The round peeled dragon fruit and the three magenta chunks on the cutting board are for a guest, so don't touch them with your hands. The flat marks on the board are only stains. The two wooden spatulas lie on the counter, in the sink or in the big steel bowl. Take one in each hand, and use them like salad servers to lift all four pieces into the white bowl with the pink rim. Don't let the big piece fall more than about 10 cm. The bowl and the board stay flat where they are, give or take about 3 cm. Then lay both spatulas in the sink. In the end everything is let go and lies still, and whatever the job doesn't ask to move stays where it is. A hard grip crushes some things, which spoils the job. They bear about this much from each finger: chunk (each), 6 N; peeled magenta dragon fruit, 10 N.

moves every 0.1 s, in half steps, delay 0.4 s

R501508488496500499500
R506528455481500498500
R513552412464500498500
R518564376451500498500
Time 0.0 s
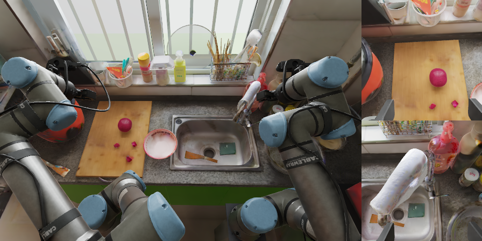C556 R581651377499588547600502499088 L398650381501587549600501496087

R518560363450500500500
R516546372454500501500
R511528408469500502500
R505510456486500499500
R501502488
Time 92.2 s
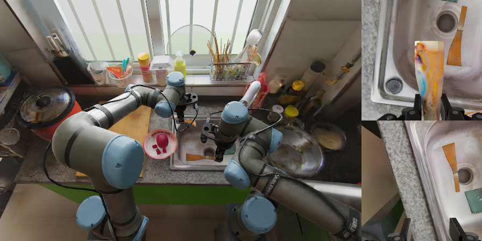C556 R534704344495600502528500596050 L498731404506600499513498401025

L571612466502506511490
L530550483
L508512496
hold
hold
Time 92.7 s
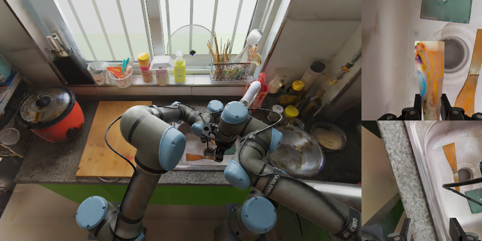C556 R534704344495600502528500596050 L529773399491600499506499400025

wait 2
L500512500
L500524500
L493530500
L486528499
L478526499
L481530498
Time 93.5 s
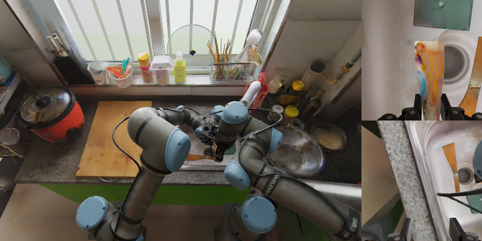C556 R534704344495600502528500596050 L532778398489599499505500400025

L482532497
L484532498
L485534496
L488534499
L491534498
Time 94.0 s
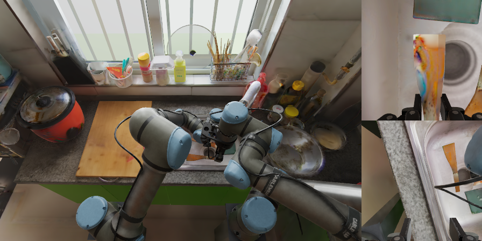C556 R534704344495600502528500596050 L529784398489599499505500400025

L493520500500500500526
L494510498500500500526
L497502498500500500526
L498500499500500500519
L498500499500500500505
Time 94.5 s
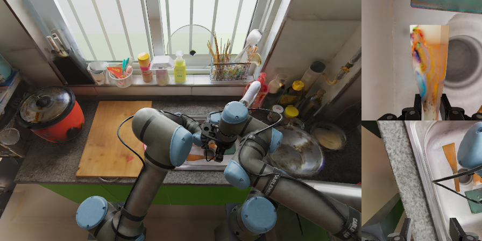C556 R534704344495600502528500596050 L527791398489599499505500400025

hold
hold
hold
hold
hold
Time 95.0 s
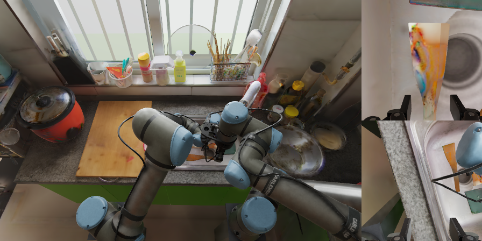C556 R534704344495600502528500596050 L526792398489599499505500400050

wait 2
L500456500
L499412502
L493378500500500487500
L484382498501502476500
L477382498501504468500
L478382499501504468500
L478382499500504467500
L478380499501504466500
L486424499501502478500
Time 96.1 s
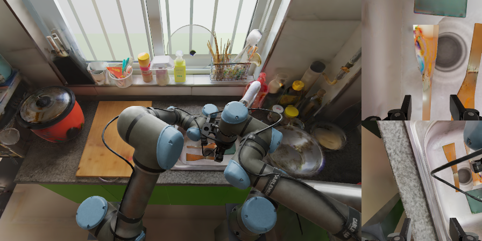C556 R534704344495600502528500596050 L524771397499600500505500400050

L493468500502500491500
hold
hold
hold
hold
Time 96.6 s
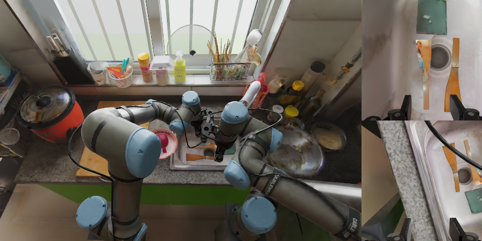C556 R534704344495600502528500596050 L520748397521598500502500400050

hold
hold
hold
hold
hold
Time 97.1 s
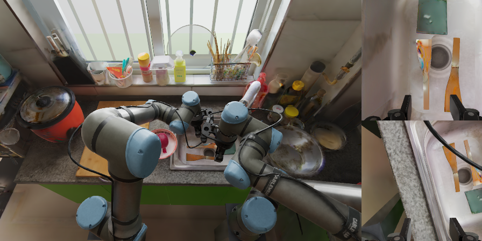C556 R534704344495600502528500596050 L520748397521598500502500400050

hold
hold
hold
hold
hold
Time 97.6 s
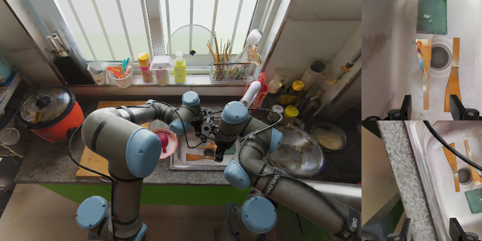C556 R534704344495600502528500596050 L520748397521598500502500400050

done
